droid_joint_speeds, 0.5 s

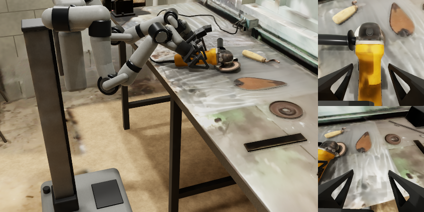R joints 1 12 27 -144 40 89 19, 524 -319 149, 80 -14 -59, -18 -98 0, 89. L joints -15 -21 -20 -93 -7 76 0, 639 -78 68, 61 -28 -74, -40 -92 1, 89. Torso joints 703. Base. Camera -74 -1602 786, 26 82 -52, 95 -30 0

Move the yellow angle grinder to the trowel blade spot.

[0.00, 0.00, 0.00, 0.00, 0.00, 0.00, 0.00, 0.01, 0.02, 0.03, -0.08, -0.52, 0.04, 0.11, 0.04, 0.00, 0.000, 0.000, 0.000, 0.000]
